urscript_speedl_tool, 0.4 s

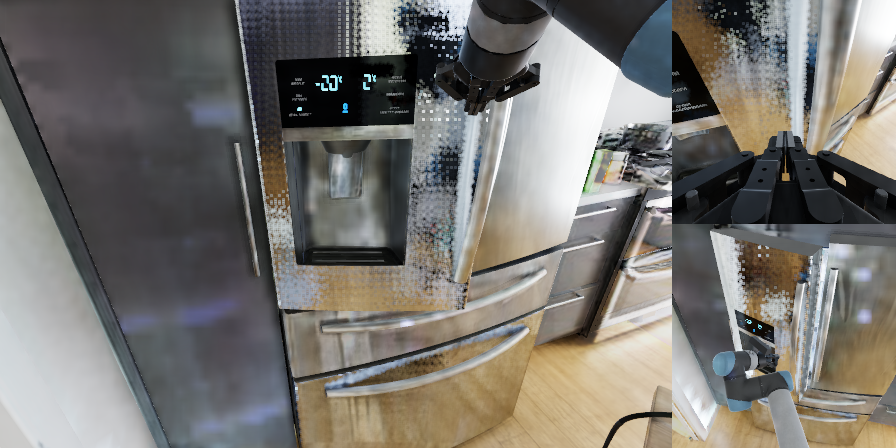R 203 53 508, 19 58 79, 96 5 -26, 1. Camera 507, -2 43 90, 100 4 0

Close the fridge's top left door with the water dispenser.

speedl(in_tool([0.030, -0.033, -0.003, 0.24, 0.20, -0.17]), a=5)
rq_move(255)
